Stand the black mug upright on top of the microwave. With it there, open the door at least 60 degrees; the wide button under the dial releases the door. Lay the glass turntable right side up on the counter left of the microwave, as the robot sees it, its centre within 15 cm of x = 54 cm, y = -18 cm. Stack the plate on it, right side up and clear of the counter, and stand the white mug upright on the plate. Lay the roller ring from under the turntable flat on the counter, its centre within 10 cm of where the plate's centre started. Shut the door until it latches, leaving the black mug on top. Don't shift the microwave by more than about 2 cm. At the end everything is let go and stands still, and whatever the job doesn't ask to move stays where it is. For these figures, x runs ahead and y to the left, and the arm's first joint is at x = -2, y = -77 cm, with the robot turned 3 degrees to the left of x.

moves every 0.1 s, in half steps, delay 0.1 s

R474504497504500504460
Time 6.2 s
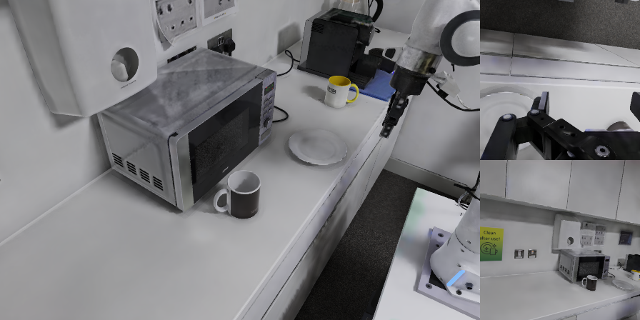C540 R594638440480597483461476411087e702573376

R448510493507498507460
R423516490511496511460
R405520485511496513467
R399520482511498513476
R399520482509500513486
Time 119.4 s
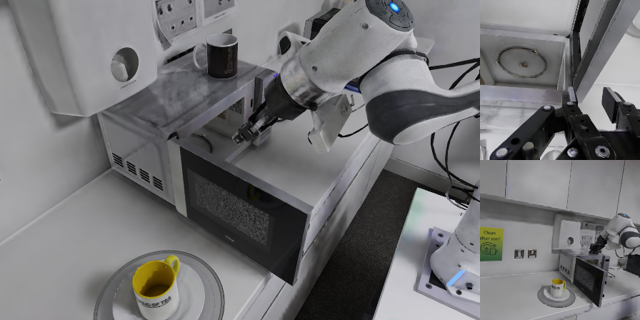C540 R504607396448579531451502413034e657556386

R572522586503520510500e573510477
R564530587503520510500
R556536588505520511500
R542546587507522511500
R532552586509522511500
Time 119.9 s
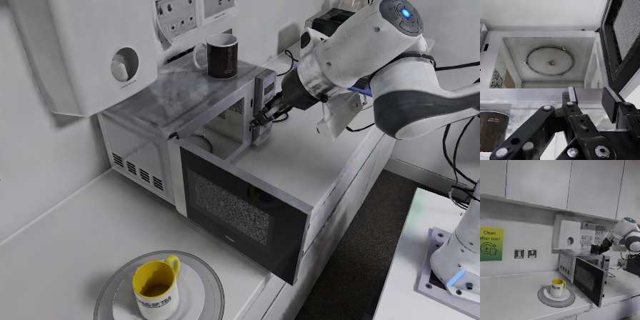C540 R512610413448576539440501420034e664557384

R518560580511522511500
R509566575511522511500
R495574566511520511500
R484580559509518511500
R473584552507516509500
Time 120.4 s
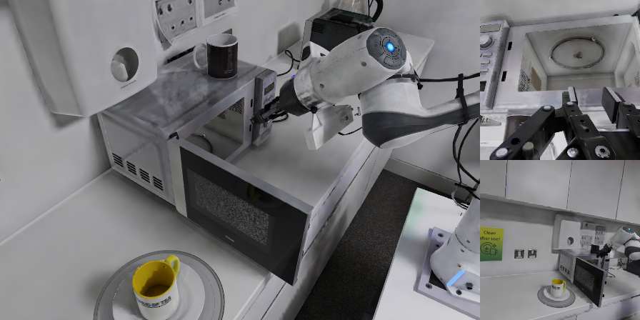C540 R513619427449570551431502428034e661557383

R467586547507516509500
R461584544505516509500
R455580544505516509500
R451576543505516509500
R449576545505516509500
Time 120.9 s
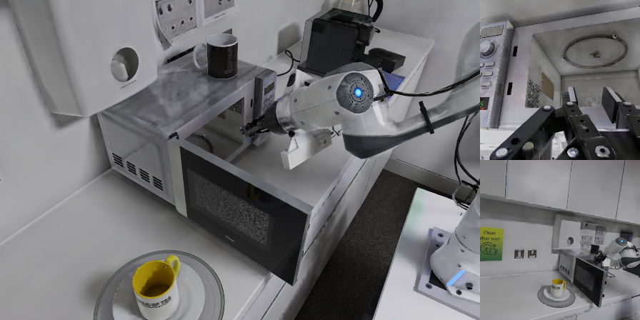C540 R507633436451563560423502436034e648557387

R449576547505518507500
R449576547505518507500
R447574547503518506500
R447574547503516506500
R447572551503514506500
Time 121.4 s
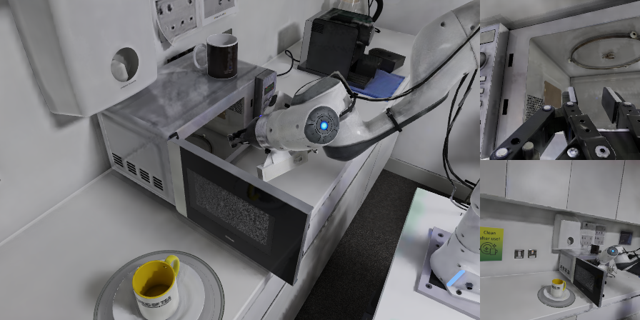C540 R499646446455558568417502444034e634559401

R446570553503512506500
R446566555502510504500
R448560553502508502500
R460542540500506502500
R466534535
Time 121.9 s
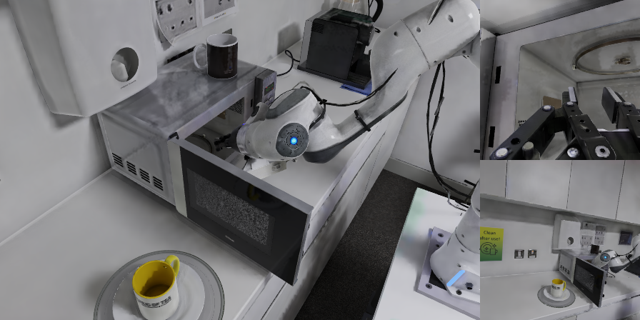C540 R491657457457555572414500449034e622566416

R473524531
R477520530
R479518526502504500500
R486514515
R489512511
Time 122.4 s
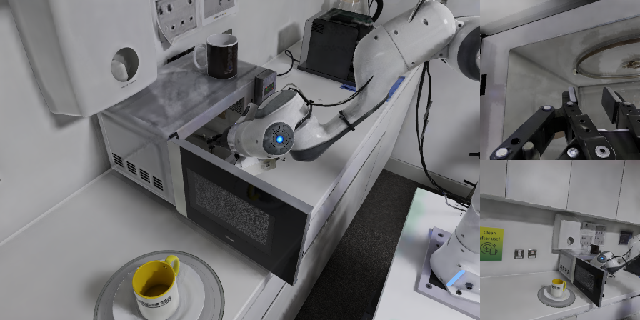C540 R486662464458555572413499450034e617571423

R491508509
R493506509
R493506511
R493508511
R493508511
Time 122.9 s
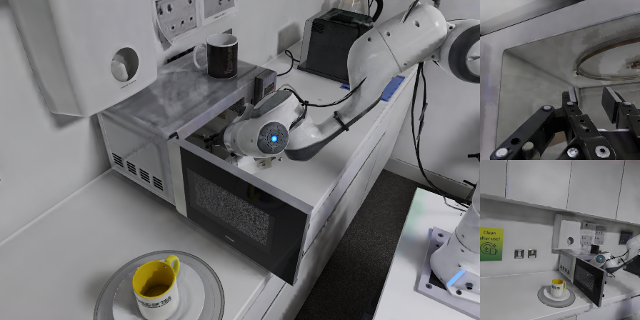C540 R484663467458555572413498451034e615573425

R495508506
R498504502
hold
R501500494
R503500494
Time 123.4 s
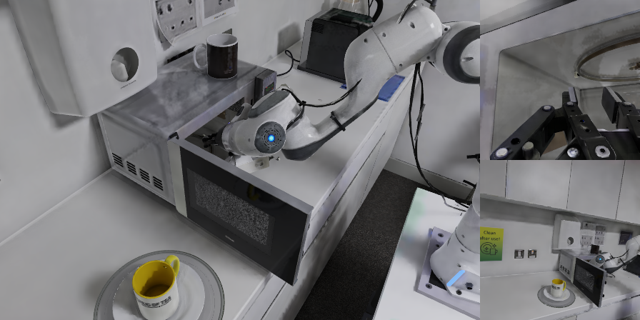C540 R483664469458555572413498451034e614574426

R503500494
R502500496
R504498498
hold
R504498500
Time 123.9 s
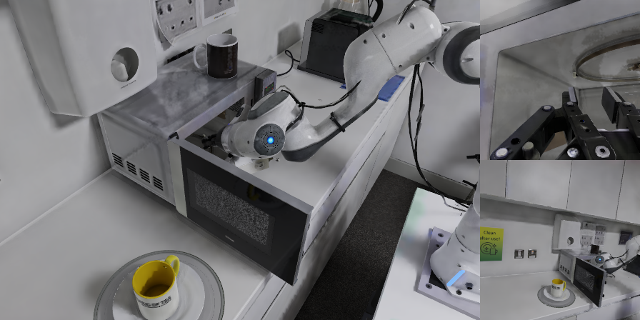C540 R482664468459555573413499451034e613574425

hold
hold
hold
hold
hold
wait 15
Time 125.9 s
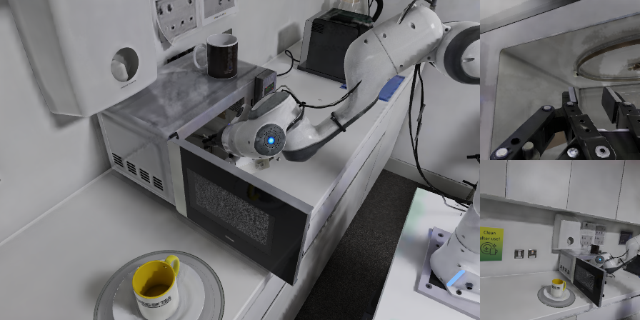C540 R483664468459554573413500451034e613574425

R494506516
R489512527
R479520546
R471526553
R461526548
R456536538
